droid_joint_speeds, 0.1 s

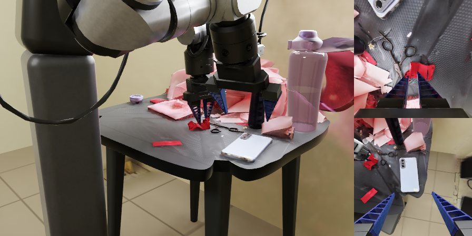R joints 6 -37 5 -128 -36 76 -92, 311 -254 120, 44 21 -87, 42 -91 0, 102. L joints -63 18 -75 -65 57 64 119, 371 4 19, 7 -11 -99, -99 7 -7, 23. Camera -194 -793 330, 48 82 -29, 86 -51 0

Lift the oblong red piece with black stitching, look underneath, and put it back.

[0.00, 0.00, 0.00, 0.00, 0.00, 0.00, 0.00, 0.00, -0.12, 0.25, 0.06, -0.53, 0.08, 0.30, -0.22, 0.77]
